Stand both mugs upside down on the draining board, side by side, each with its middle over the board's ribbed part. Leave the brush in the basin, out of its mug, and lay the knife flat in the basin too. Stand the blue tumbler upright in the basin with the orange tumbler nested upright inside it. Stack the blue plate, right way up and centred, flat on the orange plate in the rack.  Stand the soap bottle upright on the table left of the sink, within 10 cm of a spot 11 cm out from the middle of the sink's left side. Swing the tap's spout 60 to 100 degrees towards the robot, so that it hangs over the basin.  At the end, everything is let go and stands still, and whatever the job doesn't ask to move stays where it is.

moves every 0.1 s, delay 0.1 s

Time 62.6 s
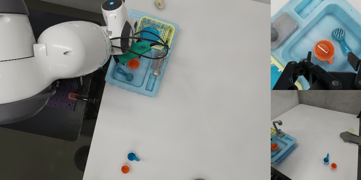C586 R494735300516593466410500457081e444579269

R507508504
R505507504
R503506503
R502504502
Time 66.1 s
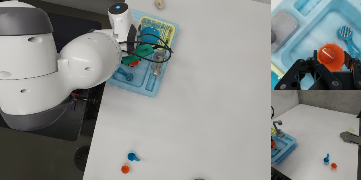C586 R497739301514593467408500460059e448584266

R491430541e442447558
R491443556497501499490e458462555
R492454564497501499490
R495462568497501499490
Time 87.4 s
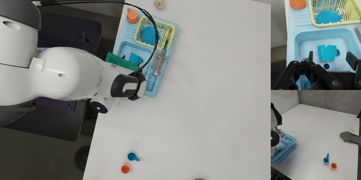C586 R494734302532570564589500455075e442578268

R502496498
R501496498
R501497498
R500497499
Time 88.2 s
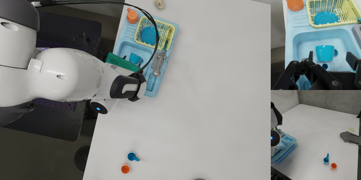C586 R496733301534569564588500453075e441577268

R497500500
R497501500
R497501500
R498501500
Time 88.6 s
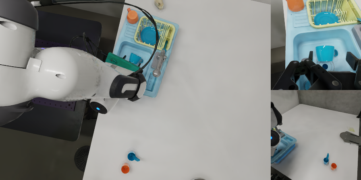C586 R495733302534569564588500453075e441577268

hold
hold
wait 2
R502507504
R504515509
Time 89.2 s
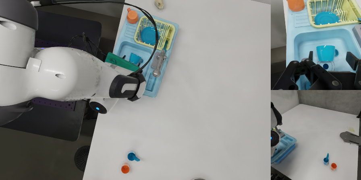C586 R495733302534569564588500453075e441577268

R506523513500498500500
R508531517
R509534515499497500500
R510535512
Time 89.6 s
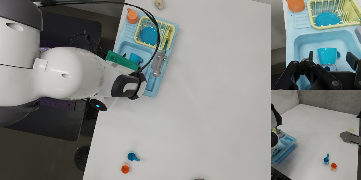C586 R496735305534569564588500453075e443579268

R509533509
R508531507
R508529506
R507528505
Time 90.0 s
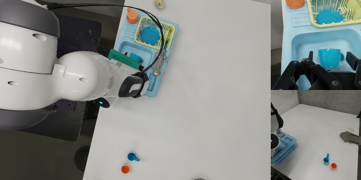C586 R497741308534569565589500454075e448584266

R506523504
R505519502
R504516501
R504514500
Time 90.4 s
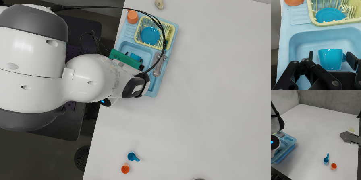C586 R497744309534568565589500454075e451587265

R504513500499499501460
R503513500499499501460
R502512500499499501460
R501510500499499501460
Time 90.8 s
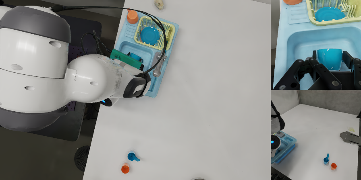C586 R498745309533569564589500454058e452588265

R498501499499499500460
R495496498499499501460
R497486498499500501460
R499477498
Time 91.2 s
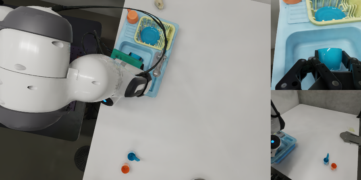C586 R499745309533569564589500454054e452588265

R499477498
R498478499
R494482501
R491485502
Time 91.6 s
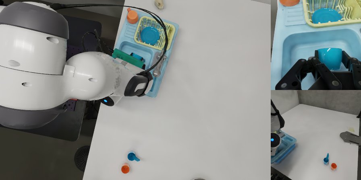C586 R500743308534569564589499454054e451586266

R492488501
R496490500
R499494499
R501497499
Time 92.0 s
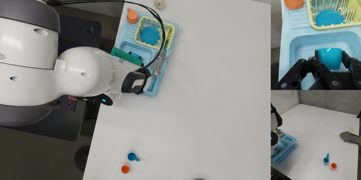C586 R498740309532570564589500454054e449583268

hold
R501502500
R501503501
R501503501
R501503500
R501502501
R501502501
R501502501
R501502500
R502502500
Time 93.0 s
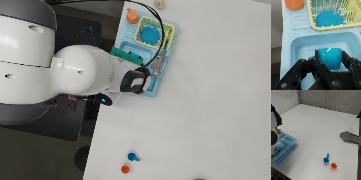C586 R498739309532570564589500455054e448582268

R503501500
R503501500
R504500500
R503500500
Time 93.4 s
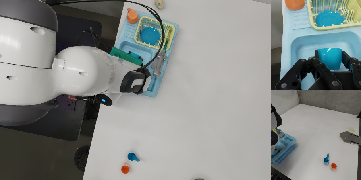C586 R498740309532570564589501454054e448583268

R502500500
hold
hold
hold
R497492499499496497490
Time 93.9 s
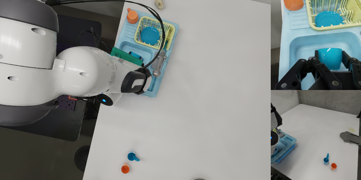C586 R498740309532570564589500454054e448583268

R494485499498493494490
R492469500495485489490
R489454501492478484490
R491446505489469477490
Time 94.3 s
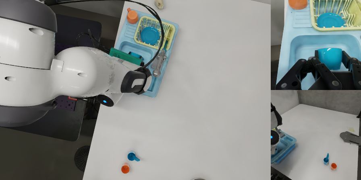C586 R498738309531569565593493463054e447582268

R492443510486463471490
R492450514485459468490
R490460517485457467490
R487470519486455466490
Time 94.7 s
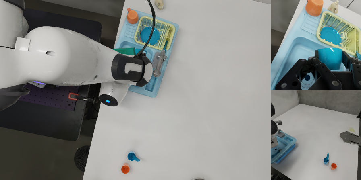C586 R500725311527569568593463501054e438573274

R485478519487455466490
R485482519488455465490
R485484518489455465490
R486487518490455464490
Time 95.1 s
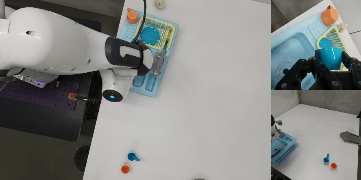C586 R498720317520569570563436545054e434570278

R487488518491455464490
R487491519492455463490
R487493519492454463490
R489495519494456463490
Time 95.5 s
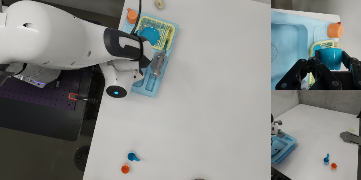C586 R495718322513568572509427568054e433570279

R490498518495457464490
R491500518496458464490
R492503518497459465490
R493505519498459465490
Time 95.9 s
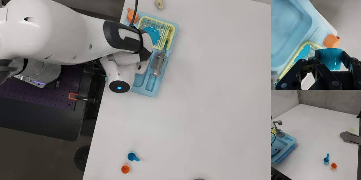C586 R492718327507568573453438563054e434570280

R495506519499460466490
R496508519500460466490
R497510518501461465490
R499517517502463467490
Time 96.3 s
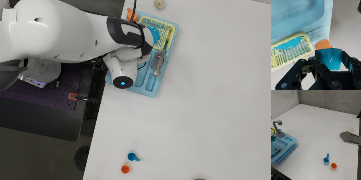C586 R490720332501567574414463535054e437572279

R500524515502466469490
R501530511502473476490
R503535508501479482490
R503531505499487489490
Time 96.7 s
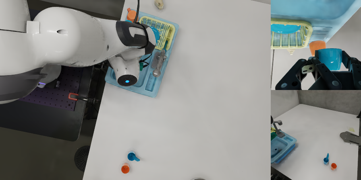C586 R489725336497564576401490504054e443576277

R504527502498493493490e522522486
R504521500498496496490e516518487
R504517499498498497490
R504511498
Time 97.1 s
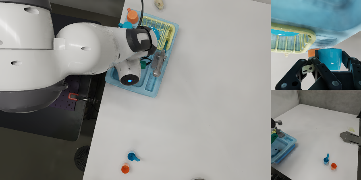C586 R489732338495564577400496496054e449582273

R503508498
R503505498
R502503498
R502502498497499499490
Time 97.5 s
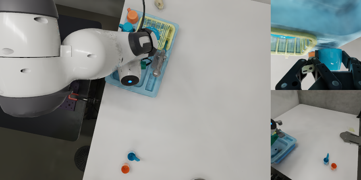C586 R489733338495564577400497496054e451584271

R502502498497499499490
R501502498
hold
hold
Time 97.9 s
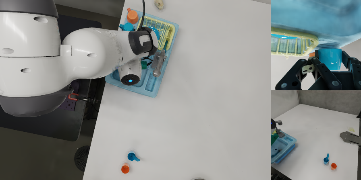C586 R490734337495565576400498496054e451584271

hold
hold
hold
R499500500500500501517
R499499500500500501517
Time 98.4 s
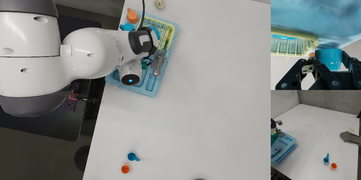C586 R490734337495566575400498495054e451584271

R497491496500500501517
R495483491500500501510
R493466488499502502500e467470504
R491450485498503503500e451457512
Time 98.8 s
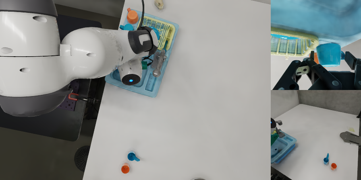C586 R490733337495566575400498495071e450583272

R490436484497506505500
R490429482495508507500
R492433464491512510500
R494439446487516513500
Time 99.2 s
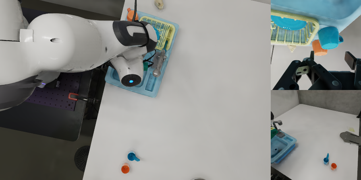C586 R492719333497568574400493501071e438573275

R494454426486520514500
R494466414486522515500
R492480409487524515500
R492490409489524514500
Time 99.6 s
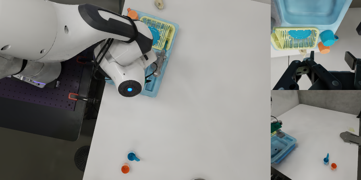C586 R495707312500579562404483522071e421564283

R492497412490524513470
R493500414491524513470
R497502414491525511474
R502502412490526510484
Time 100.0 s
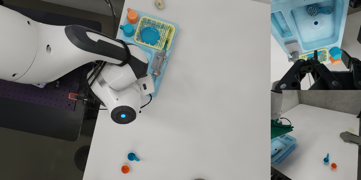C586 R493706284503586551415476546052e417563281

R504504412490526509493
R505506412491526508500
R506509412491526507500
R506511411492527506500
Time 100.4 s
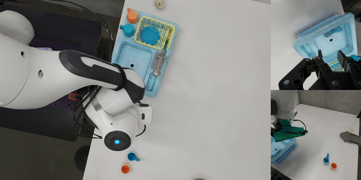C586 R494706257508592538432477569040e416563276

R506513411492527505500
R506514411493527505500
R506516410493528504500
R506518410493528503500
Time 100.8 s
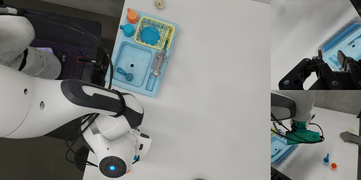C586 R495708231512596525454483587040e419566268

R506523410493529502500
R506527410493529501500
R505536413493530500500
R505544415493530500500
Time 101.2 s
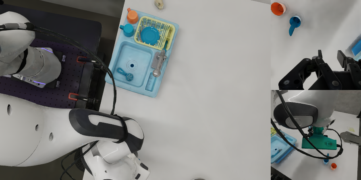C586 R497712204517598512481492598040e424571259

R504556432494527499500
R504565448495523499500
R503561470497517499500
R503553484499513499500
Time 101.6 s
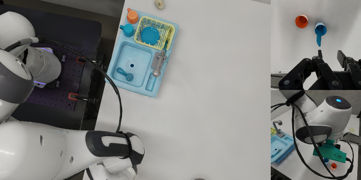C586 R497727184520598499508500600040e432582248

R502534491500508499500
R502518494500506500500
R501507495501504499500
R499502496501503500500e500503497
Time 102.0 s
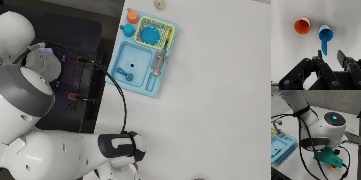C586 R498735183520598497513500599040e436588243

R497503497501503500500
R496504498501503500500
R495504498
R495504498
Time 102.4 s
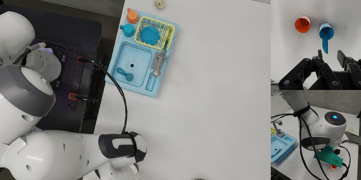C586 R499735182520598497514500599040e436588243

R496503499
R498502500
hold
R502500501
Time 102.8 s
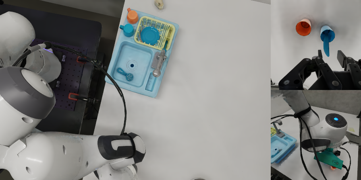C586 R497736181520598497516500599040e436588242

R502499501
R502499501
R502499501
hold
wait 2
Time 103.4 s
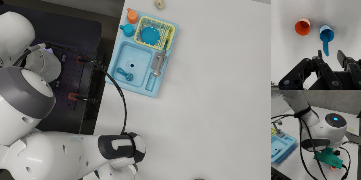C586 R498736182520598497515500599040e436589242

hold
R502508498500502500500
R504516496500505500500
R506525496500505500500
R508532496500504500500
R508533497
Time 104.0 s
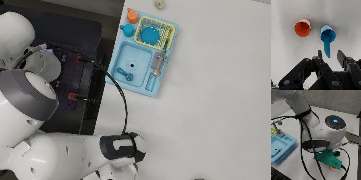C586 R498739181520598497519499598040e437591241

R508530498
R506520498
R505511498
R504505498
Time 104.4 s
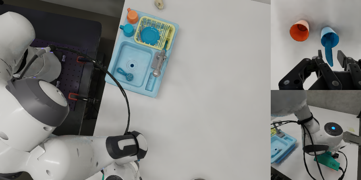C586 R500747181520598497520499598040e440596238

R503501498
R502501499500500500460
R501501500500500500460
R500502501500500500464
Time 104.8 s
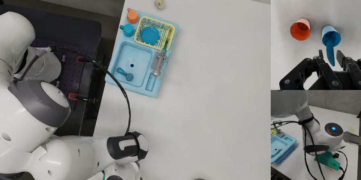C586 R500747180521598496521500598032e440597238

R500502501500500501474
R498494503500500501483
R496487505500500501485
R495472505500500501485
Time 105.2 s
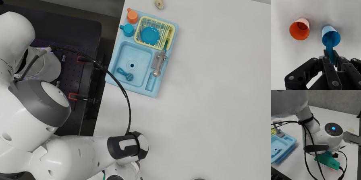C586 R501747181521598496521499598016e440597238

R493456505500500501485
R492439506
R489429510503501502490
R486421513505503504490
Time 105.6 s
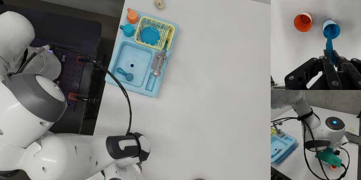C586 R503738179522597495521501598016e439592241

R484417516505504505490
R483419532507505506490
R484423548508506507490
R482443569509507508490
